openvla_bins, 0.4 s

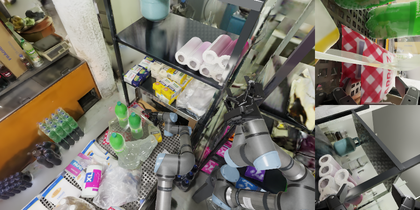R 314 -90 656, -12 -90 42, 43 -43 -79, 88. L -120 90 1520, -83 -4 55, -39 -67 -63, 87. Camera 1341, 0 -59 -81

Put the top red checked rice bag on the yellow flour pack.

128 128 128 128 128 128 254 128 128 128 128 128 128 255
